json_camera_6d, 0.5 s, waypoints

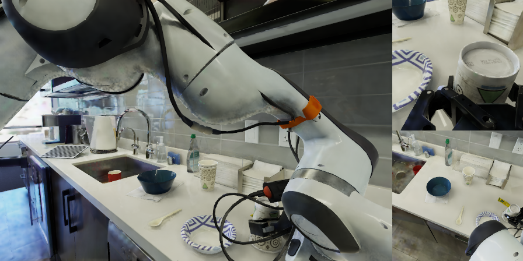R 187 255 537, -27 34 90, 95 -4 30, 72. Camera 359, 0 -100 -10
{"arm": {"position": [0.187, 0.255, 0.537], "rotation": [-0.133, -0.939, 0.316, 0.955, -0.036, 0.295], "gripper": 0.072}}

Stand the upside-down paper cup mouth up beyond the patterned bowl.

{"arm": {"position": [0.183, 0.213, 0.538], "rotation": [-0.187, -0.902, 0.389, 0.943, -0.055, 0.328], "gripper": 0.071}}
